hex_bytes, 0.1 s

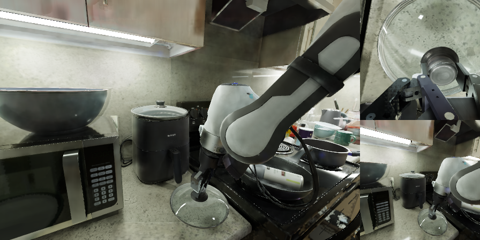R 74 327 420, -17 98 14, -62 0 -78, 41. Camera 423, 1 22 97, 100 -3 0

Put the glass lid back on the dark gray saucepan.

7BE7CE6B382D7EF886FF9
